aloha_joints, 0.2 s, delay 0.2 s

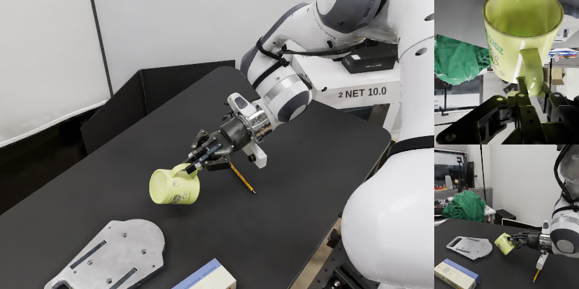R joints -56 58 15 -99 55 108 -151, 536 -176 148, 38 86 -34, -91 40 0, 18. Camera 58 344 851, 45 -59 -67, -80 -60 0
[-0.970, 1.006, 0.265, -1.724, 0.953, 1.882, -2.633, 0.20]

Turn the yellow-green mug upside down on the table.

[-0.977, 1.011, 0.284, -1.752, 0.968, 1.905, -2.644, 0.00]
